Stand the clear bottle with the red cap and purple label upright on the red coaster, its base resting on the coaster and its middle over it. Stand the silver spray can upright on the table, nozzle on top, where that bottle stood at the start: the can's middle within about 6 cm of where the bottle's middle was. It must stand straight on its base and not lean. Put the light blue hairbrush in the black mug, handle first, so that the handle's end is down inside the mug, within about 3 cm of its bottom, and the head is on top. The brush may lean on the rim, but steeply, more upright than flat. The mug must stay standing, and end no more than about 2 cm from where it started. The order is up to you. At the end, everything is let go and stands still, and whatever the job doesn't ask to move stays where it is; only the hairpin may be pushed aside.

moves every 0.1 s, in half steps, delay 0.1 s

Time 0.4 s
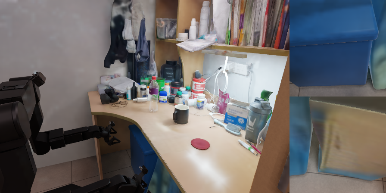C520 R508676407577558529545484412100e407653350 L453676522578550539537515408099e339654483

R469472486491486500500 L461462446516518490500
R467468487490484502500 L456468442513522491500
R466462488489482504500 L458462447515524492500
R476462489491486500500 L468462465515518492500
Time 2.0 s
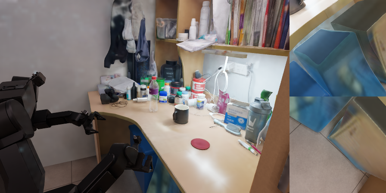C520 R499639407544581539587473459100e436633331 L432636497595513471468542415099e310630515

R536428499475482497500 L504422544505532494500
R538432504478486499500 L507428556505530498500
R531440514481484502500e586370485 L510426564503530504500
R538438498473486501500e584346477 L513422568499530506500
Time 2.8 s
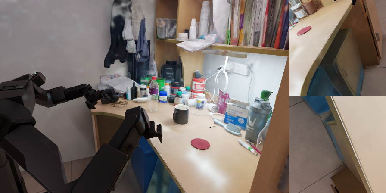C520 R507613415532592524595469495100e468588330 L433603511566513426427535442099e328600544

R544446496473494496500 L517450577492506532500
R539450501474494499500 L516460569492500536500
R535456510476492500500e519386549 L509472557493496539500
R533452513475490497500 L508478553495492540500
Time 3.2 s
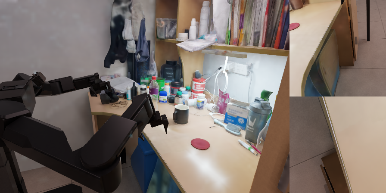C520 R512604416530595509595469509100e474565336 L435591521555520419416513447099e339582551

R528468502484498497500 L502498534499494526500
R516490499e501474512 L503508521503494508500
R506504492 L499510511
R506500492 L498508508
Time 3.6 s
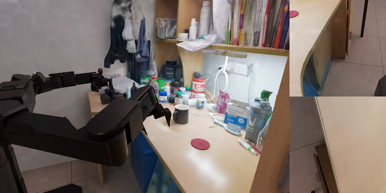C520 R515600418531595501594469517100e476554343 L436588526553526420416501445099e342571553

R509488495 L498504508
R507490494 L498504508
R506492496 L498504508
R504496495 L499502506
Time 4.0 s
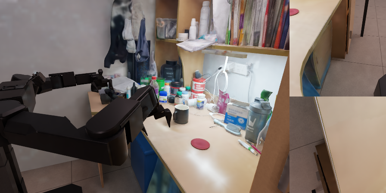C520 R516599417531595501594469516100e476553343 L436589526554527420417500444099e342571553

R502498496
hold
hold
hold
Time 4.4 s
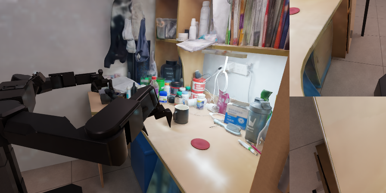C520 R516599417531595501594469515100e476553343 L436589527554527420417500444099e342571553

hold
B505498503
B509495504
B513493506
B516491507
B518490507
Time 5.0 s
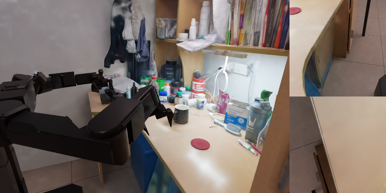C520 R518599418531595501594469516100e478553344 L437589527555527421418500443099e343571553

B518490507
B518490507
B518490507
B517490507
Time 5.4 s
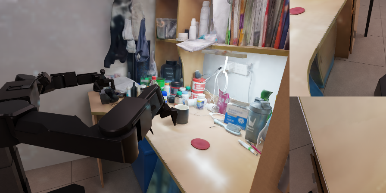C520 R522599420531595502594469517100e484553345 L440589528556527422418500442099e345571552

B517490507
B517490507
B517490507
B518489507
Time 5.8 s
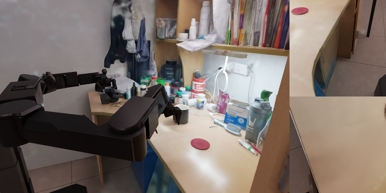C520 R527599422531595502593469518100e489553347 L443589529557527422419500441099e348571552

B518489507
B518489507
B518490507
B518490507
